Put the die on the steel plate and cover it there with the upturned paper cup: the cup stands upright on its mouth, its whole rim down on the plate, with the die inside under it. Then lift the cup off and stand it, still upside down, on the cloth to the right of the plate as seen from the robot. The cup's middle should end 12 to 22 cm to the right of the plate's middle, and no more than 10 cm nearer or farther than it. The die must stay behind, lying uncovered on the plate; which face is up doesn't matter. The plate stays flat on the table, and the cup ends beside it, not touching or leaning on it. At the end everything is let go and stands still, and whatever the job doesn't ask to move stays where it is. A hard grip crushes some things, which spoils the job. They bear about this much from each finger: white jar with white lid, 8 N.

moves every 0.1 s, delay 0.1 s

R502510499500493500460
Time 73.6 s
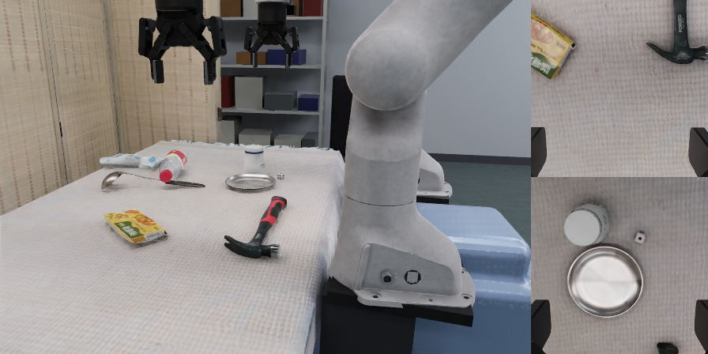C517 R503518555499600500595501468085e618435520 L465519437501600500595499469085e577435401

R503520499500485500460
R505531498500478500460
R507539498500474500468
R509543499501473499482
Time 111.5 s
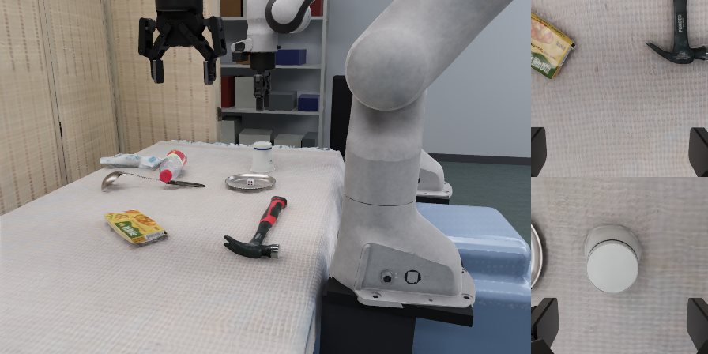C517 R498548580501600500520500598076e596429545 L465519437501600500595499469085e578435401

hold
hold
hold
R499501501
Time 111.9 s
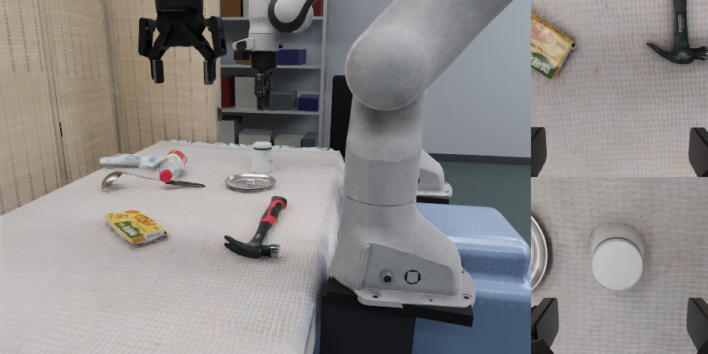C517 R498548579500600499520501598076e598430545 L465519437501600500595499469085e578435401

R499501501
R499501501
R499501501
R499501501
R499501501
R499501501
R499501501
R499501501
R499501501
R499501501
R499501501
R499501501
R499501501
R499501501
R498501501
R498500501
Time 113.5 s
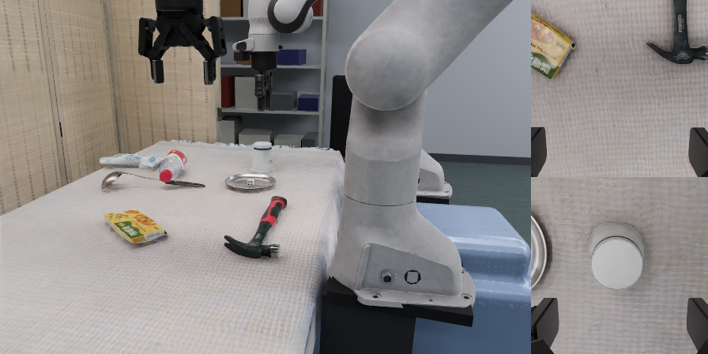C517 R499548579500600499520501598076e598430545 L465519437501600500595499469085e578435401

done
